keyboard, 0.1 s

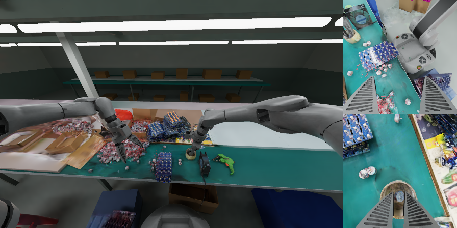R 154 688 490, -16 98 7, 35 -1 93, 24. L -234 525 367, 37 90 -23, -51 0 -86, 118. Base. Camera 725, 0 54 84, 100 1 0

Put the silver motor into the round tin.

R> w2 x5
